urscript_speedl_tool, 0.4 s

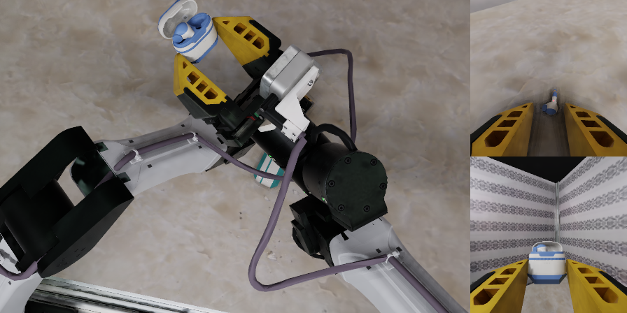R -31 394 202, -69 -42 60, 66 1 76, 44. L 105 753 297, 50 66 56, 74 1 -67, 35. Camera 769, 0 97 23, 100 0 0

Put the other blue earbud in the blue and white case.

speedl(in_tool([0.000, 0.000, 0.000, 0.00, 0.00, 0.00]), a=5) # right
rq_move(255) # right
speedl(in_tool([-0.003, 0.001, 0.001, 0.00, 0.00, 0.00]), a=5) # left
rq_move(155) # left
